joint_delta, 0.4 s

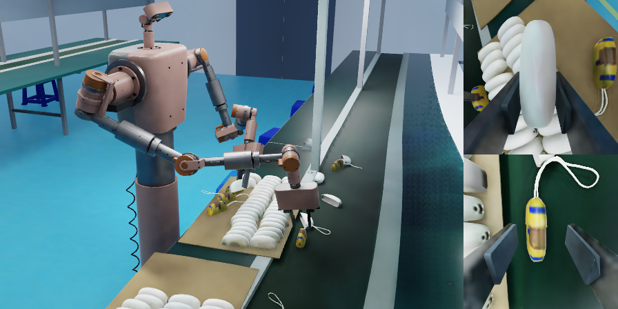R joints 156 -97 -111 -30 25 84 -79, 643 -122 51, 15 19 -97, 98 9 17, 47. L joints -113 -93 149 -104 -32 82 52, 390 -44 130, 4 -61 -79, -85 39 -35, 26. Camera 943 -1677 883, -32 88 -34, 94 34 0

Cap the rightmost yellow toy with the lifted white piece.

R500500500500500500500499 L511530501426397684412474
